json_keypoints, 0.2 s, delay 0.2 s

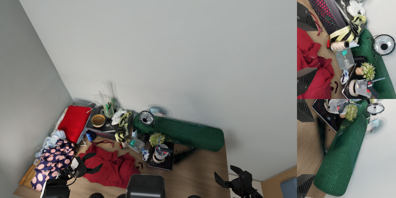R 271 -454 279, 77 29 -57, 38 -92 4, 108. L 314 340 183, 65 -52 -55, -70 -70 -16, 82. Camera -60 -18 1243, 67 3 -74, 6 -100 1
{"right": {"points": [179.3, -488.6, 348.0, 247.1, -395.0, 276.4, 295.4, -513.2, 281.8]}, "left": {"points": [235.9, 402.4, 249.0, 278.9, 304.1, 174.9, 349.6, 375.4, 191.3]}}

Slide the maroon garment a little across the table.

{"left": {"points": [228.5, 410.8, 227.9, 247.8, 323.6, 137.7, 318.8, 363.7, 152.1]}}
